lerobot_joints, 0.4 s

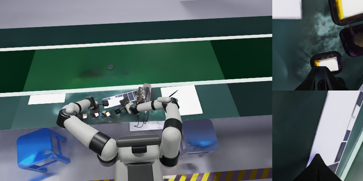R joints -60 9 -100 -81 -1 34 -1, 452 102 10, 56 40 -73, 59 43 69, 0. L joints -83 48 -112 -84 36 23 -35, 373 306 39, -1 0 -100, -97 -24 1, 13. Camera -155 15 1268, 49 -2 -87, -6 -100 -1
{"right_j1.pos": -59.8, "right_j2.pos": 8.6, "right_j3.pos": -100.3, "right_j4.pos": -80.8, "right_j5.pos": -1.2, "right_j6.pos": 33.5, "right_j7.pos": -1.2, "right_grip.pos": 0, "left_j1.pos": -83.2, "left_j2.pos": 48.1, "left_j3.pos": -111.8, "left_j4.pos": -84.0, "left_j5.pos": 36.3, "left_j6.pos": 23.4, "left_j7.pos": -35.2, "left_grip.pos": 14}

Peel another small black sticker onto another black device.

{"right_j1.pos": -59.7, "right_j2.pos": 8.6, "right_j3.pos": -100.6, "right_j4.pos": -80.7, "right_j5.pos": -0.8, "right_j6.pos": 33.6, "right_j7.pos": -2.0, "right_grip.pos": 0, "left_j1.pos": -81.8, "left_j2.pos": 48.4, "left_j3.pos": -112.0, "left_j4.pos": -83.8, "left_j5.pos": 35.4, "left_j6.pos": 22.2, "left_j7.pos": -33.3, "left_grip.pos": 11}
